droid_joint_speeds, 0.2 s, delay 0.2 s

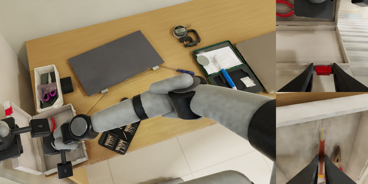R joints -48 -17 -94 -68 -48 3 -54, 315 272 28, 19 25 -95, -3 97 25, 9. L joints -99 84 -112 -117 6 28 -56, 274 353 194, -1 11 -99, -99 -12 -1, 30. Camera 27 74 851, 45 -12 -88, -25 -97 0

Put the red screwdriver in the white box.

[0.00, 0.01, 0.00, -0.02, 0.01, 0.01, -0.01, 0.79, 0.00, 0.00, 0.00, 0.00, 0.00, 0.00, 0.00, 0.73]
